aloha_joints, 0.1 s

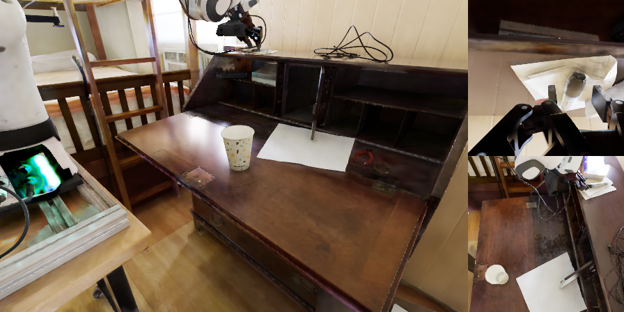R joints 9 34 -7 -90 14 170 -10, 858 41 288, 69 4 -72, -6 100 0, 43. Camera -34 -642 344, 65 59 -48, 67 -74 -1
[0.158, 0.598, -0.116, -1.575, 0.239, 2.970, -0.179, 0.49]

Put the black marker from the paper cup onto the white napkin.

[0.192, 0.467, -0.158, -1.642, 0.213, 2.897, -0.154, 0.49]
